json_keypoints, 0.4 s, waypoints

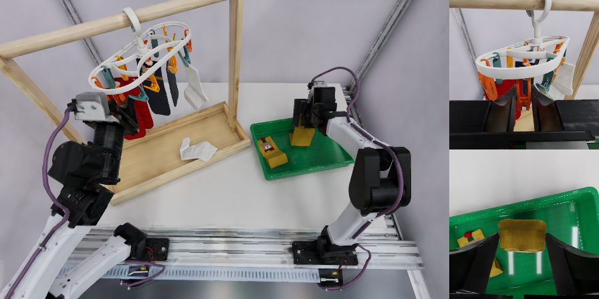R 462 -284 119, 72 -2 -69, -1 -100 2, 76. L 266 255 447, 96 -2 28, -3 -100 1, 19. Camera -121 8 864, 51 2 -86, 2 -100 -1
{"right": {"points": [375.1, -281.7, 201.5, 462.8, -236.4, 118.1, 461.4, -332.3, 119.7]}, "left": {"points": [151.1, 257.2, 413.2, 265.8, 235.4, 446.9, 266.8, 273.9, 446.4]}}

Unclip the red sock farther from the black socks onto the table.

{"right": {"points": [388.3, -281.3, 250.0, 488.5, -236.7, 183.4, 487.8, -327.6, 183.5]}, "left": {"points": [148.8, 211.9, 411.7, 265.6, 212.8, 443.7, 260.7, 244.9, 444.1]}}
